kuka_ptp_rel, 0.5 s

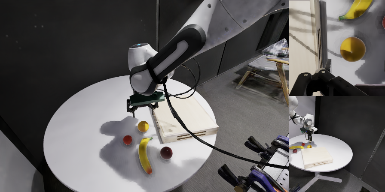R joints 24 46 -4 -90 4 136 44, 658 241 104, 0 0 -100, 43 90 0, 87. Camera 220 526 585, 68 -46 -57, -59 -81 -4

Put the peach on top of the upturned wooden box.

PTP_REL {A1 -0.32, A2 6.88, A3 0.37, A4 3.09, A5 0.37, A6 3.71, A7 -0.18}
GRIP(87.7)
